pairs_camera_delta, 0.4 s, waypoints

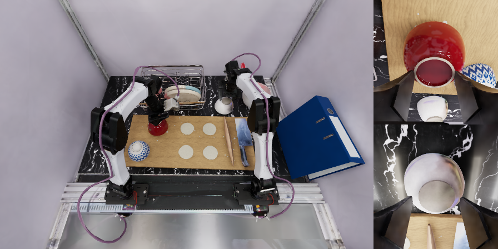R 239 -156 988, 1 13 99, 100 -1 -1, 71. L -158 -28 873, 25 51 82, 15 81 -56, 60. Camera 854, -1 -51 -86

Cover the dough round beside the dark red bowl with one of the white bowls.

R: position x=+0 y=+5 z=+6 rotation rx=+0.5 ry=+0.0 rz=+0.0 grip=-1 | L: position x=+139 y=-13 z=-10 rotation rx=+2.9 ry=-1.1 rz=-1.5 grip=-16
